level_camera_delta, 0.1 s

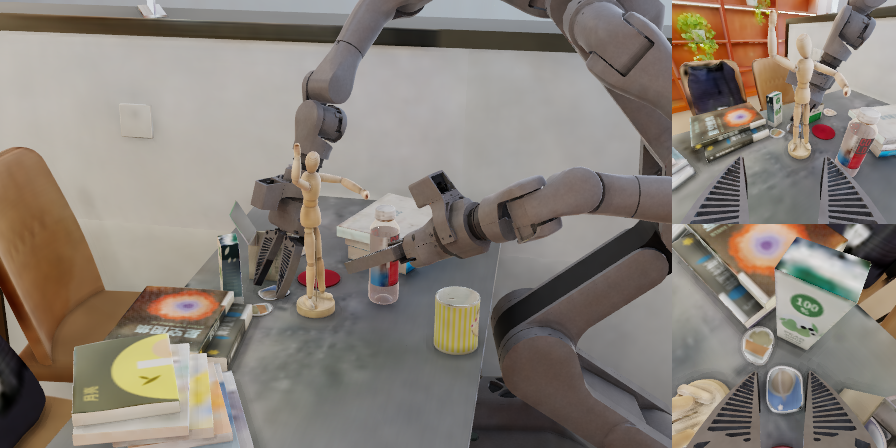R -129 822 1697, -29 93 -23, -62 0 78, 63. L 63 660 1472, -63 50 59, 68 -1 73, 99. Camera 845, 0 38 93, 100 0 0

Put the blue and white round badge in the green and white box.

R499504502500500500499 L500500500500500500501
